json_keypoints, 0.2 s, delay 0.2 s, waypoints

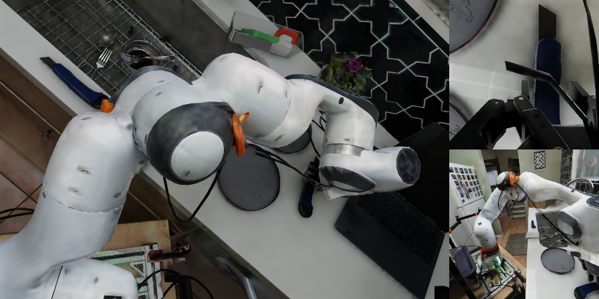R 636 186 25, 10 15 -98, 84 -54 1, 48. Camera 1 0 856, 40 29 -87, 92 -12 38
{"arm": {"points": [623.5, 167.9, 142.9, 607.4, 204.2, 24.7, 664.2, 167.5, 25.0]}}

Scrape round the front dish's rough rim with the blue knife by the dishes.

{"arm": {"points": [625.2, 169.1, 131.8, 609.3, 207.7, 14.3, 667.0, 171.9, 14.4]}}
